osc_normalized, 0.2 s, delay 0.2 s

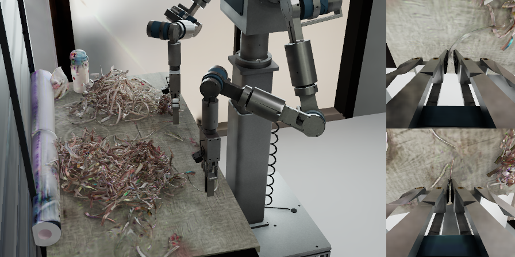R 282 -32 57, 0 1 -100, -25 -97 -1, 2. L 293 430 65, -1 0 -100, -1 -100 0, 11. Base. Camera 715 1717 1109, -24 -82 -52, -96 28 0

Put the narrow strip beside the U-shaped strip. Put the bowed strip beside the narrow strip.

[0.232, -0.053, -0.012, -0.001, -0.006, -0.139, 1.00, 0.000, 0.000, 0.000, 0.000, 0.000, 0.000, 1.00, 0.000, 0.000, 0.000]
